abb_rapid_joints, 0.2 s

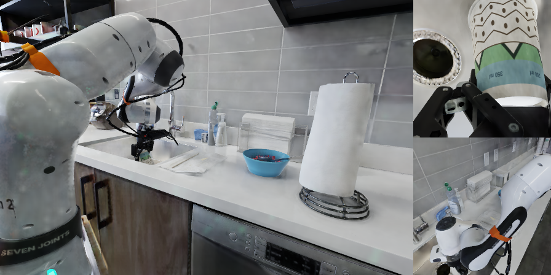R joints 17 54 42 -93 -37 136 -44, 405 572 105, -6 13 -99, -90 -43 -1, 67. Camera 19 -429 460, 62 75 -21, 78 -63 3
MoveAbsJ [17.5,53.7,41.9,-92.7,-36.9,135.7,-44.4], vmax, fine, tool0;
g_MoveTo 67.1;

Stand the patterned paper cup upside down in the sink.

MoveAbsJ [6.9,57.5,47.2,-101.1,-33.8,147.9,-52.4], vmax, fine, tool0;
g_MoveTo 66.9;
